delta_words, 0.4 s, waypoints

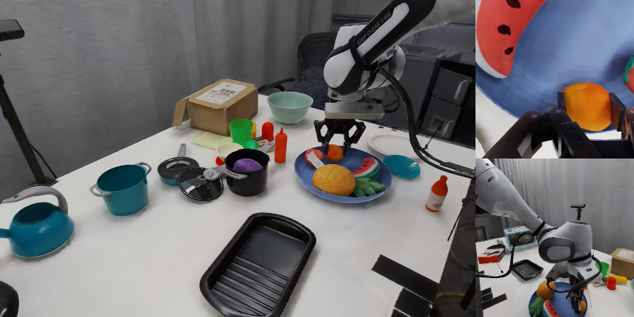R 274 461 776, -1 100 0, -99 -1 11, 46. Camera 500, -1 53 85, 100 2 0

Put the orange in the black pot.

R left 1 up 57 near 3 tipaway 0 close 40
